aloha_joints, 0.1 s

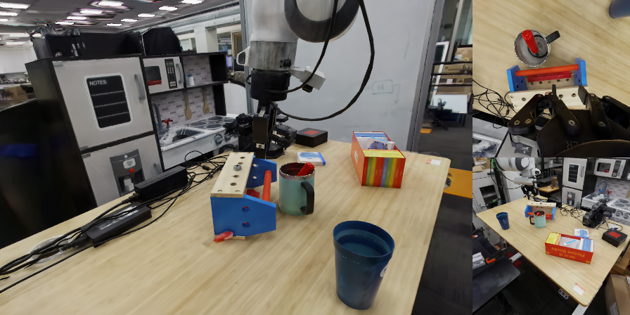R joints -1 30 12 -116 -10 153 -7, 615 122 192, 10 5 -99, -39 92 0, 49. Camera 310 562 386, 61 -70 -36, -77 -64 -6
[-0.016, 0.525, 0.201, -2.032, -0.174, 2.662, -0.125, 0.56]

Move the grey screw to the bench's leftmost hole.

[-0.040, 0.661, 0.206, -1.825, -0.173, 2.604, -0.210, 0.52]
